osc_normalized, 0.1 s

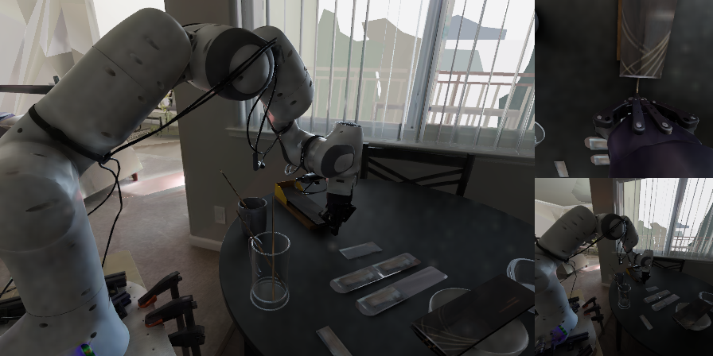R 689 62 30, 2 4 -100, 99 -12 1, 0. Camera 52 -504 562, 51 76 -39, 83 -56 1

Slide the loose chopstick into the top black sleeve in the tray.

[0.002, 0.029, 0.001, -0.006, 0.002, -0.002, 1.00]
